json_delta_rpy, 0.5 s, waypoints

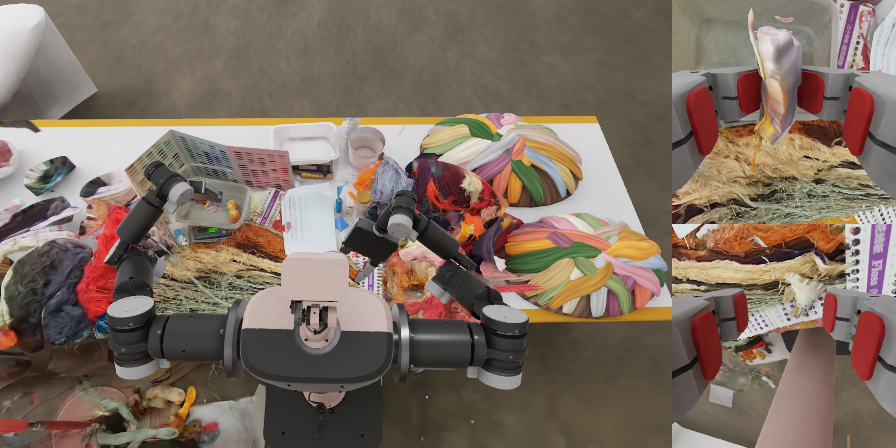R 315 -70 182, -15 35 -93, -31 -91 -29, 79. L 552 406 219, 32 -8 -94, -13 -99 4, 15. Camera -170 -33 1473, 46 0 -89, 2 -100 1

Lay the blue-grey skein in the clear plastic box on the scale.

{"right": {"position": {"x": -12.7, "y": 2.7, "z": -14.1}, "rotation": {"roll": -2.9, "pitch": -5.0, "yaw": 10.1}}, "left": {"position": {"x": 23.6, "y": 56.4, "z": -9.7}, "rotation": {"roll": 4.7, "pitch": -3.0, "yaw": 0.1}, "grip": 0.13}}
